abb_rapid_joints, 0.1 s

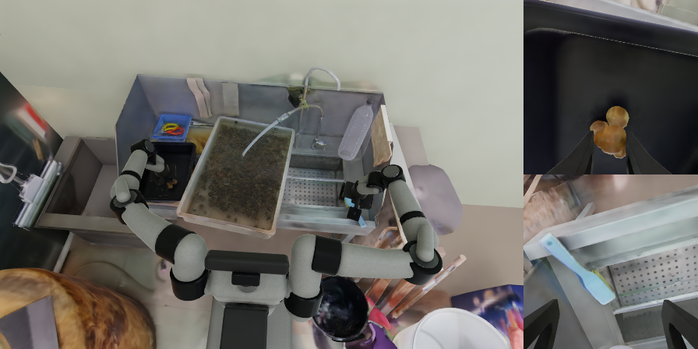R joints -55 89 -50 -105 -31 -65 -57, 328 -373 277, 0 -1 -100, 32 95 0, 70. L joints -61 51 -59 -57 -70 -72 -26, 438 382 168, -3 0 -100, -22 97 1, 21. Camera -152 -21 1277, 51 0 -86, 4 -100 3
T_ROB_R: MoveAbsJ [-54.9,89.4,-50.2,-104.5,-31.2,-64.8,-56.7], vmax, fine, tool0;
T_ROB_R: g_MoveTo 69.8;
T_ROB_L: MoveAbsJ [-60.6,51.0,-58.5,-56.9,-70.1,-71.7,-25.8], vmax, fine, tool0;
T_ROB_L: g_MoveTo 21.4;

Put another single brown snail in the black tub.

T_ROB_R: g_MoveTo 69.9;
T_ROB_L: MoveAbsJ [-52.2,47.0,-49.6,-54.3,-83.2,-71.5,-19.5], vmax, fine, tool0;
T_ROB_L: g_MoveTo 0.0;
